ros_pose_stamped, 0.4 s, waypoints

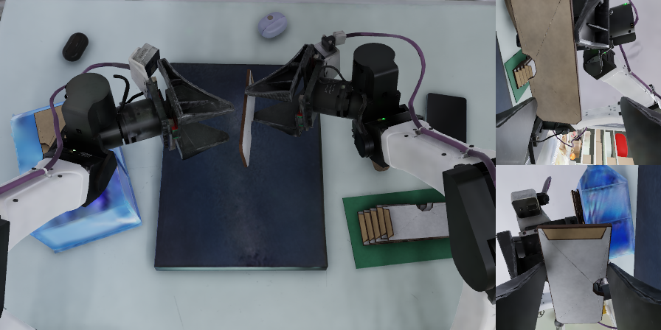R 409 -5 169, 31 93 -20, -16 -16 -97, 62. L 354 50 207, 39 -91 -12, 3 -11 99, 84. Camera -4 2 880, 39 1 -92, 2 -100 0
right_pose: {position: {x: 0.4091, y: -0.0049, z: 0.1690}, orientation: {x: -0.758, y: 0.161, z: -0.069, w: 0.628}}
right_gripper: {position: 0.0618}
left_pose: {position: {x: 0.3536, y: 0.0496, z: 0.2075}, orientation: {x: 0.733, y: 0.143, z: 0.138, w: 0.651}}
left_gripper: {position: 0.0837}

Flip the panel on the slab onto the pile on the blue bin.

right_pose: {position: {x: 0.3999, y: -0.0033, z: 0.2130}, orientation: {x: -0.708, y: 0.114, z: -0.084, w: 0.692}}
right_gripper: {position: 0.0500}
left_pose: {position: {x: 0.3450, y: 0.0431, z: 0.2160}, orientation: {x: 0.697, y: 0.137, z: 0.125, w: 0.692}}
